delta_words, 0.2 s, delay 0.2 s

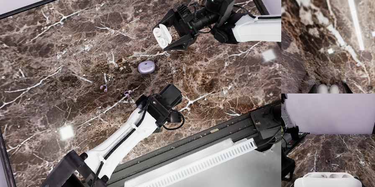R 65 577 276, -90 3 -44, -44 3 90, 69. L 31 751 45, -1 100 -1, 0 -1 -100, 36. Camera 766, 0 98 18, 100 0 0

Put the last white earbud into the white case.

R right 1 away 2 tipaway 0 close 4 L right 0 close 9
